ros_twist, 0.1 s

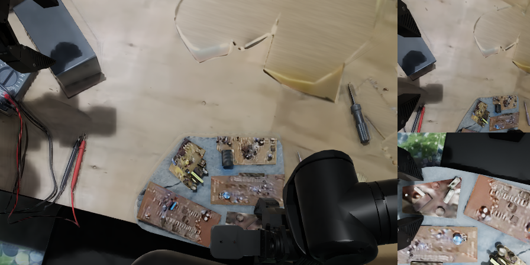R 174 -168 15, 2 -4 -100, 97 22 1, 58. L 373 269 207, 11 -41 -91, -97 -25 0, 87. Camera 153 66 854, 20 -8 -98, 24 -96 13

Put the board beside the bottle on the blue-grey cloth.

right_twist: {linear: {x: 0.000, y: 0.000, z: 0.000}, angular: {x: 0.00, y: 0.00, z: 0.00}}
right_gripper: {position: 0.062}
left_twist: {linear: {x: 0.000, y: 0.000, z: 0.000}, angular: {x: 0.00, y: 0.00, z: 0.00}}
left_gripper: {position: 0.088}
